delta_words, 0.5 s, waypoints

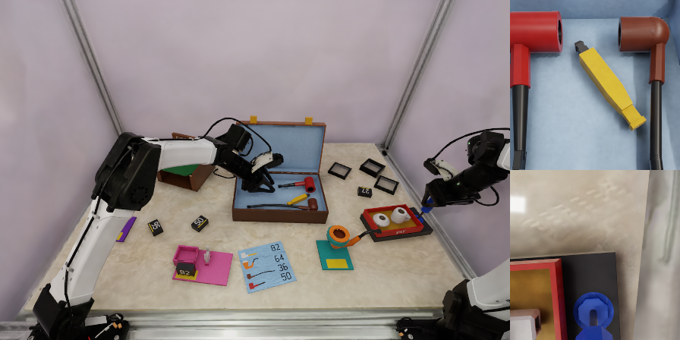R 517 529 487, -6 94 34, 99 2 13, 45. L 55 556 575, 79 61 -2, -3 0 -100, 28. Camera 638, 1 65 76, 100 -1 0

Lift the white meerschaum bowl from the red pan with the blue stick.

R left 2 down 1 near 1 tipaway 0 open 1 L right 2 up 3 near 1 cw 2 tipright 2
